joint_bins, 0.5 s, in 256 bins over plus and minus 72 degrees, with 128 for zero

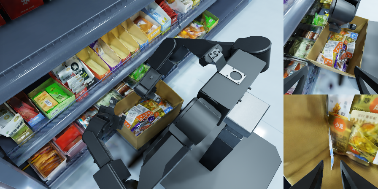R joints -68 -11 126 -62 35 85 -22, 383 -51 335, 2 -54 -84, 7 84 -54, 31. L joints 11 -54 -10 97 66 -63 -52, 344 257 538, 21 -75 -63, -97 -25 -1, 84. Camera -86 559 1455, 38 -42 -83, -74 -67 0

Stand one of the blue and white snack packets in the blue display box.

131 130 127 129 137 126 122 77 128 128 128 128 128 128 128 213
